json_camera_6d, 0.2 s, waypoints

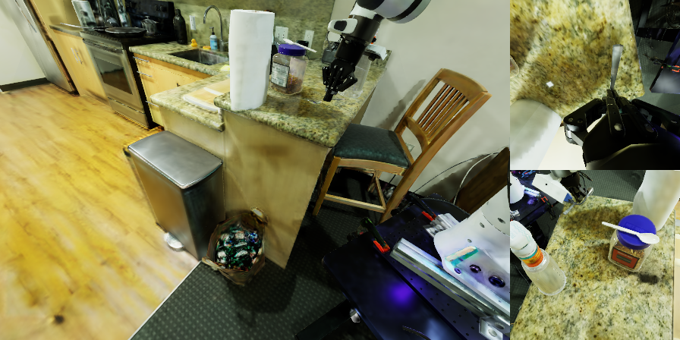R 245 -242 682, -29 81 51, 50 59 -64, 5. Camera 319, 6 -76 -65
{"arm": {"position": [0.245, -0.242, 0.682], "rotation": [0.816, -0.071, 0.574, 0.500, 0.586, -0.638], "gripper": 0.005}}

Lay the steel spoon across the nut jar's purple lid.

{"arm": {"position": [0.229, -0.303, 0.683], "rotation": [0.907, 0.089, 0.411, 0.260, 0.649, -0.715], "gripper": 0.000}}
